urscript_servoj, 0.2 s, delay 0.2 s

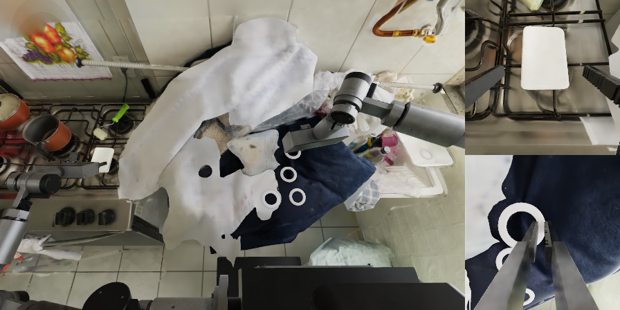R joints 29 101 -22 -57 114 78 52, 456 -73 232, 27 -1 -96, 18 -98 6, 8. L joints 36 11 -35 -83 -81 54 -3, 466 718 100, 57 2 -82, 0 -100 -3, 92. Camera 83 159 893, 47 0 -88, 0 -100 0
servoj([0.5001, 1.7636, -0.3847, -0.9942, 1.9938, 1.3561, 0.9102]) # right
rq_move(234) # right
servoj([0.6249, 0.1931, -0.6166, -1.4572, -1.4079, 0.9473, -0.0442]) # left
rq_move(1) # left

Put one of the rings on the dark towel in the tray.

servoj([0.6689, 1.5749, -0.5058, -1.1487, 2.1389, 1.4925, 0.8485]) # right
rq_move(253) # right
rq_move(0) # left
